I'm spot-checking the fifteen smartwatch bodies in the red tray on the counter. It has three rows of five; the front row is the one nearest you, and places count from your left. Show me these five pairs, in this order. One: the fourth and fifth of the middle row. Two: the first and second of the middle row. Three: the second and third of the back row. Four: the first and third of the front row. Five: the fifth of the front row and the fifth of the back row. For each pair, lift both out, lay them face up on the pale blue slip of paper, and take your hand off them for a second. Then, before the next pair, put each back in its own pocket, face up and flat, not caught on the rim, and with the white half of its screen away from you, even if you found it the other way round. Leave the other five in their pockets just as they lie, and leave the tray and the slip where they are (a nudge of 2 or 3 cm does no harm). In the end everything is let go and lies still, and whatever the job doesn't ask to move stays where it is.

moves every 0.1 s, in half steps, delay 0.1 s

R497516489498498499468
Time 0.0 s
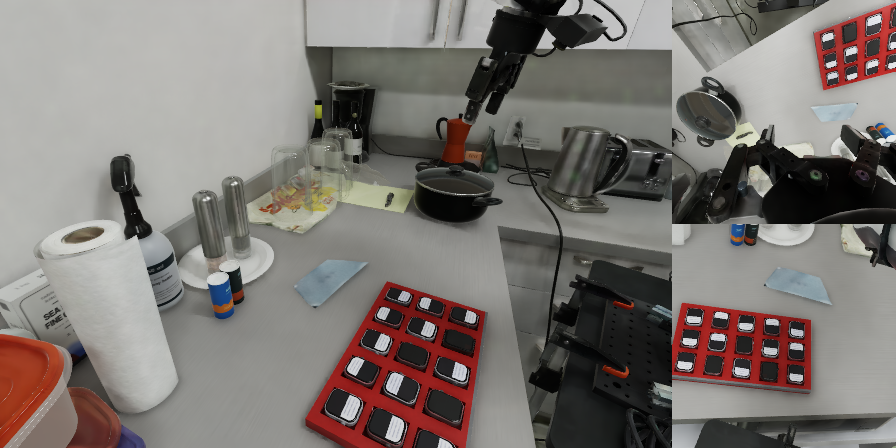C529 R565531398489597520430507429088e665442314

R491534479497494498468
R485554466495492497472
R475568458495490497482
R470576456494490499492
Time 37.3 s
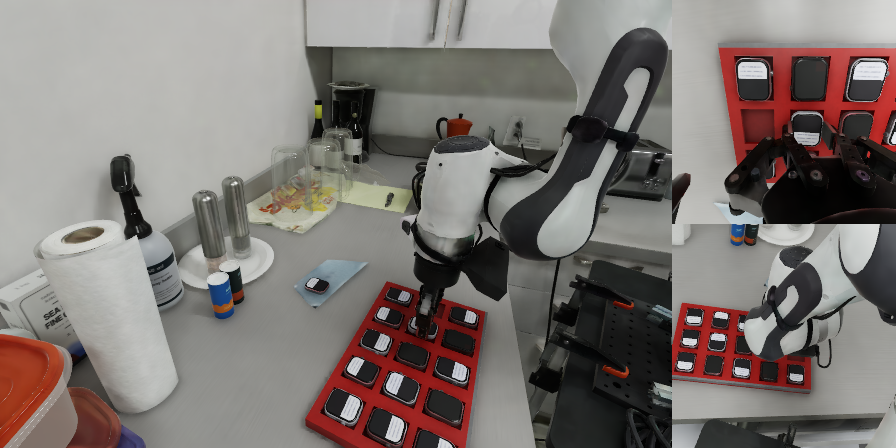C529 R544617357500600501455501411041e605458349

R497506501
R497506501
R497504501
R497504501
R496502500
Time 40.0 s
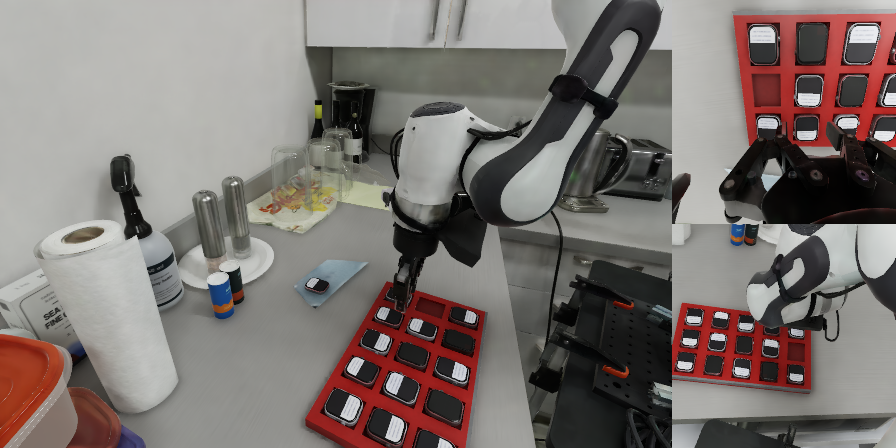C529 R534606365499600502455502411056e609455350

R422508541
R421510543494498499500
R419510542494498499500
R419510542494498499500
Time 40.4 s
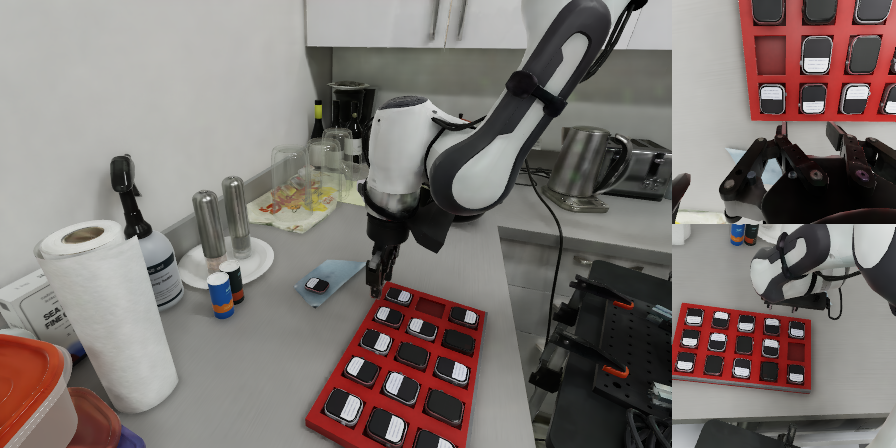C529 R522606373499600502455502411056e604461354

R418510543495498497500
R416508542495498497500
R416508542494498499500
R415510544494498499500
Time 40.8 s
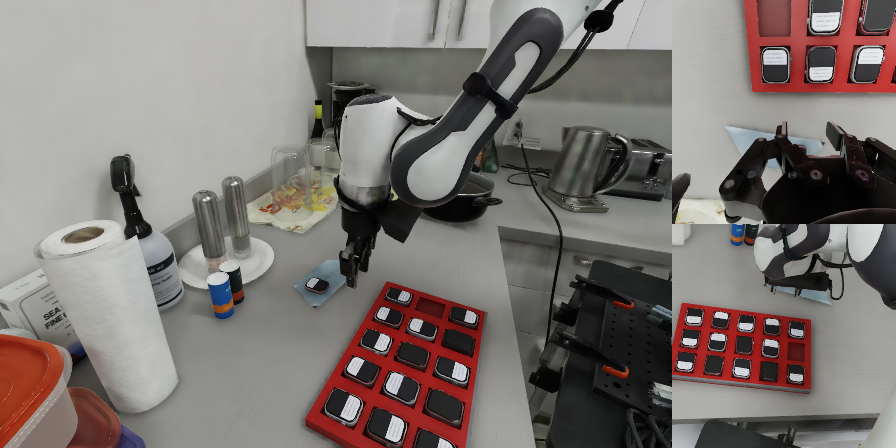C529 R510606380499600503455502411056e599467357

R415512544494498499500
R418526543494498499500
R424536537494498499500
R442536525492498498500
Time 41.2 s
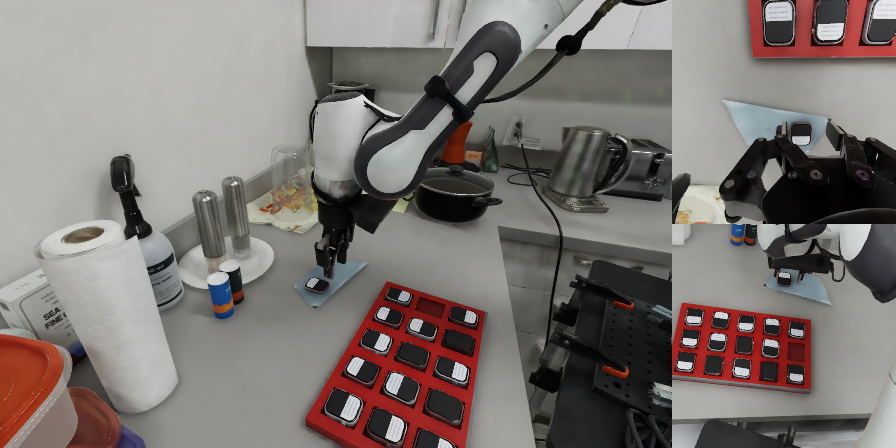C529 R501607387499600503455502411056e594473360

R452542519494498499500
R460542514494498499500
R466534511494498499500
R476534505
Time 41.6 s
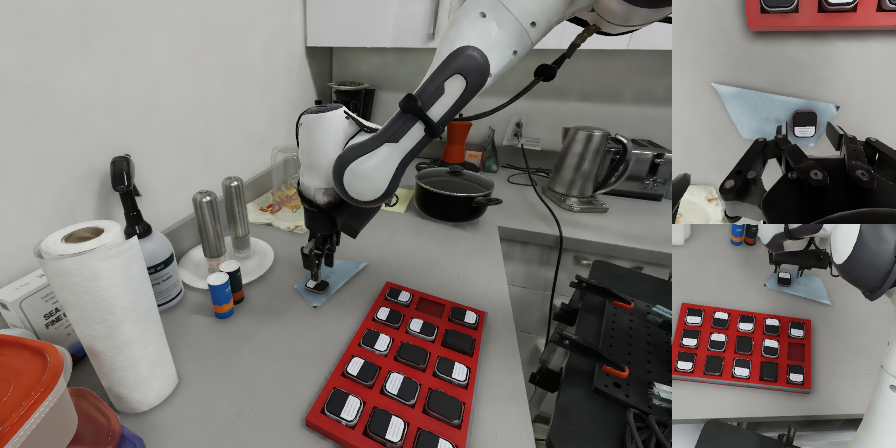C529 R494613391500600502454501411056e590482363

R483530502
R489528499
R493520496
R493516496
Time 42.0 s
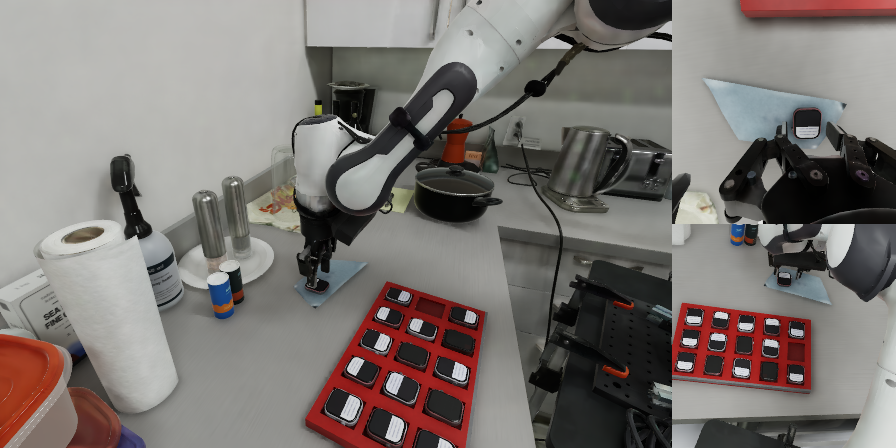C529 R493617392500600501454501411056e588486364

R493516496
R493516496
R493516496
R493516496
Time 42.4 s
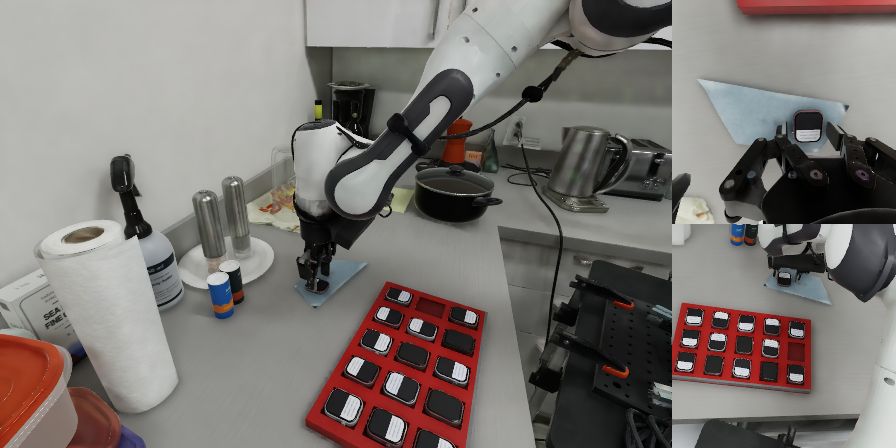C529 R493619391500600500454501411056e587488364

R493512496
R492508498
R492504498
R492502498
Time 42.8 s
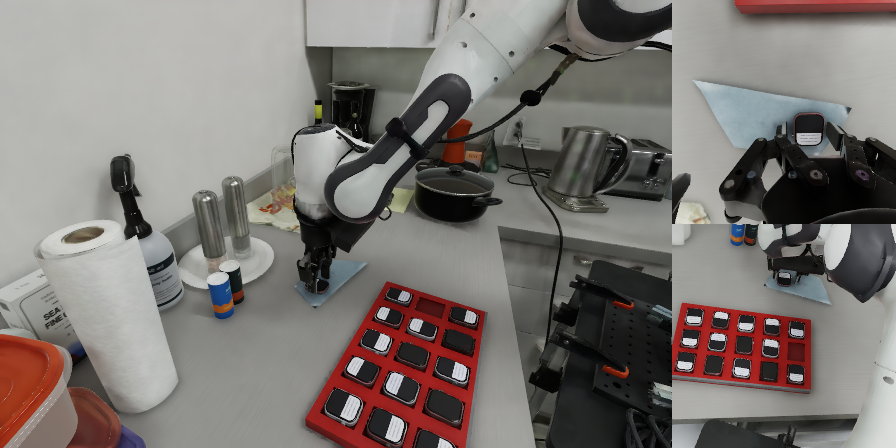C529 R493621391501600500454500411056e587489365

R492502498
R492502498
R493502496
R495502497
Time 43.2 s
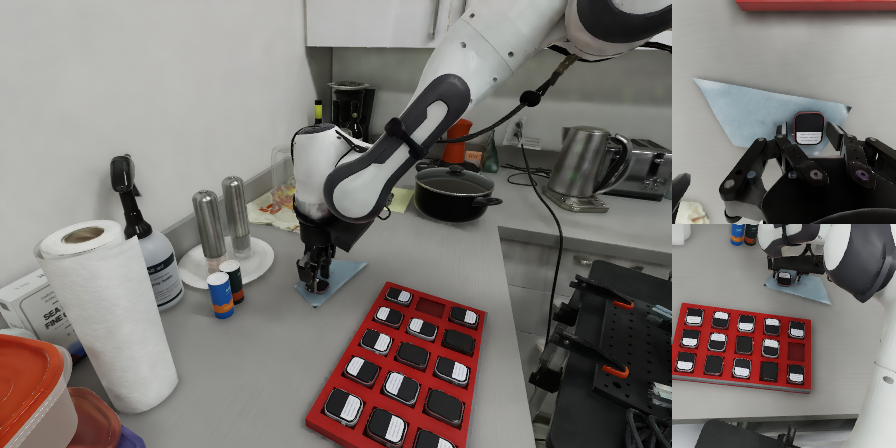C529 R493621392500600500455500411056e586489364

R495502497
hold
hold
hold
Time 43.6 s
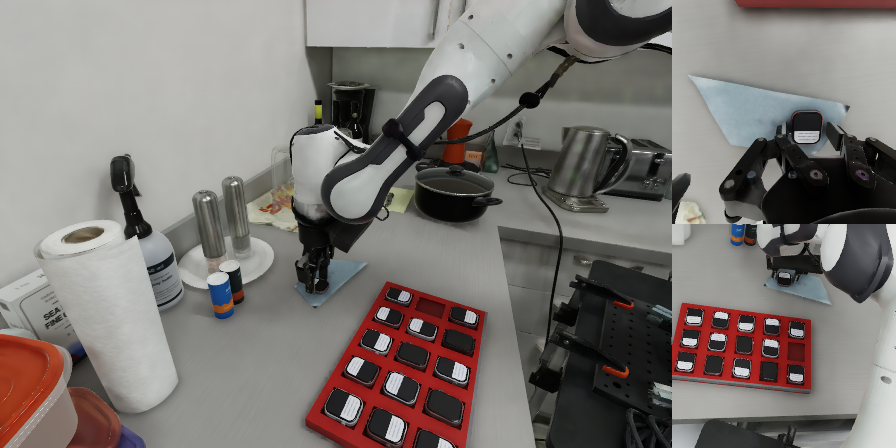C529 R492621391500600500455500410056e586489364

hold
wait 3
R500500500500500500460
R500502500500500500460
R500502500500500500460
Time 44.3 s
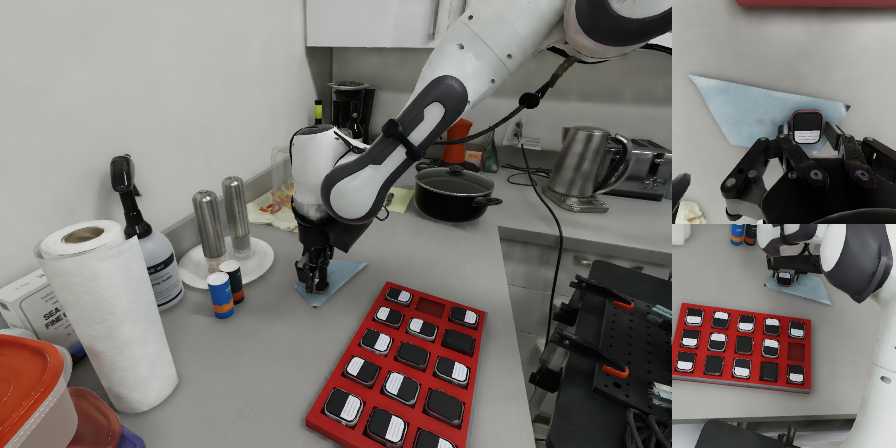C529 R492621391500600500455500410042e586489364

R500502500500500500460
R500502500500500500460
R500502500500500500460
R500492500500500500460
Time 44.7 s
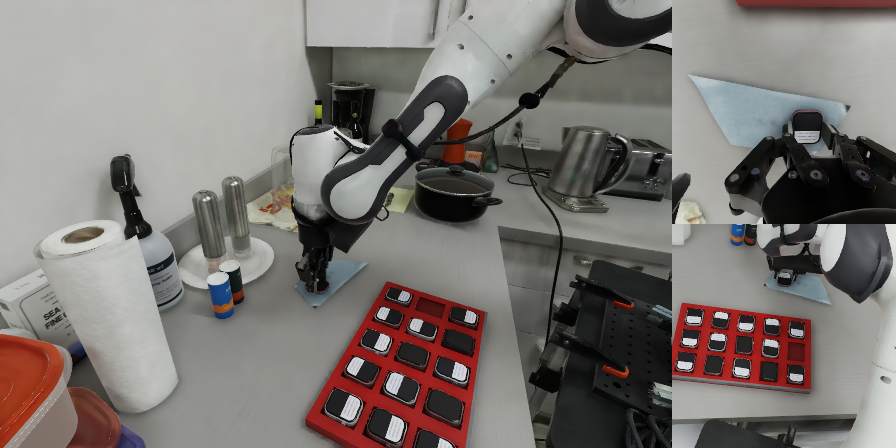C529 R492621391500600500455500410041e586489364

R500482500
R500460500
R500440500
R520430493
R540426486
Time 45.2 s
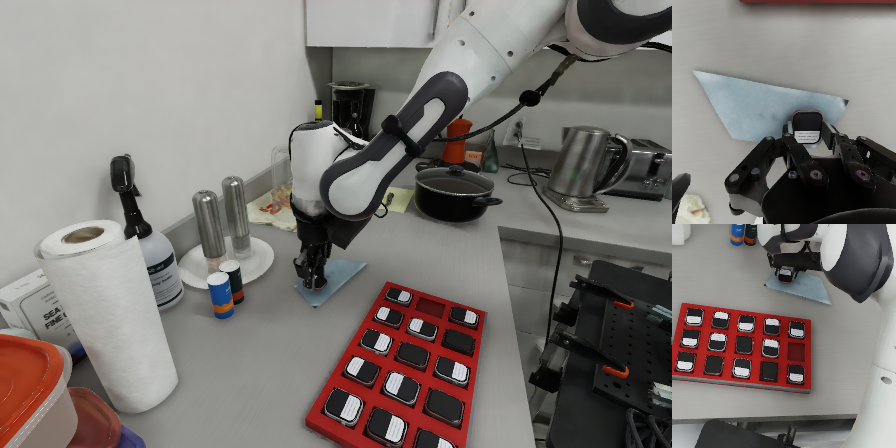C529 R490618392499600500455500411041e586488364

R570432473
R593438465
R611452462
R618464458
